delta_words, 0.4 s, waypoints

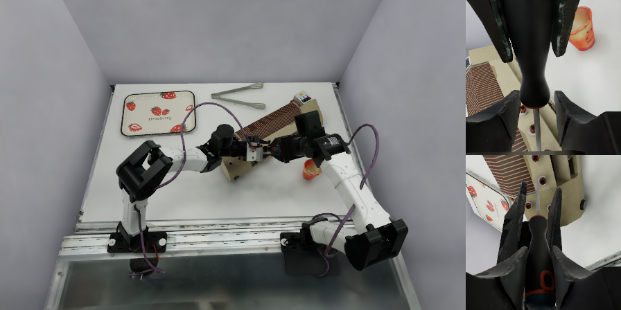R 157 737 453, -26 83 50, 22 55 -80, 26. L 147 801 492, 99 13 8, 0 53 -85, 34. Camera 958, 2 86 50, 100 -3 0

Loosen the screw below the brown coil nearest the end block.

R right 2 down 2 near 9 tipnear 8 cw 18 tipleft 12 close 26 L left 13 down 10 near 5 tipnear 1 ccw 1 tipleft 1 close 1
